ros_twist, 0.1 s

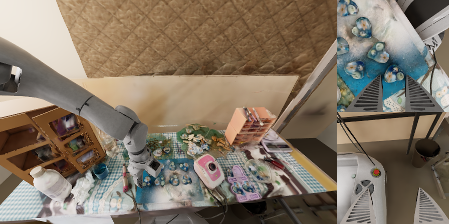R 25 -341 -198, 49 2 -87, -1 -100 -3, 119. L 319 140 19, 0 0 -100, -86 51 0, 57. Base. Camera 53 27 618, 81 0 -58, 0 -100 0

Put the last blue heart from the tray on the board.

right_twist: {linear: {x: 0.000, y: 0.000, z: 0.000}, angular: {x: 0.00, y: 0.00, z: 0.00}}
right_gripper: {position: 0.119}
left_twist: {linear: {x: 0.005, y: 0.002, z: 0.003}, angular: {x: 0.00, y: 0.00, z: 0.00}}
left_gripper: {position: 0.062}
cmd_vel: {linear: {x: 0.000, y: 0.000}, angular: {z: 0.00}}
